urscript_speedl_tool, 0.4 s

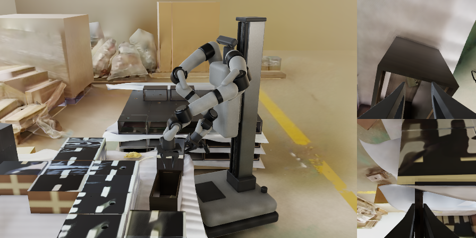R 32 812 1705, -60 80 3, -5 0 -100, 9. L -40 698 1316, 2 100 0, 97 -2 22, 31. Camera 851, 0 34 94, 100 0 0

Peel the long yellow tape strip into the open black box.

speedl(in_tool([0.000, 0.000, 0.000, 0.00, 0.00, 0.00]), a=5) # right
rq_move(255) # right
speedl(in_tool([0.093, 0.024, -0.004, -0.08, 0.06, -0.70]), a=5) # left
rq_move(169) # left
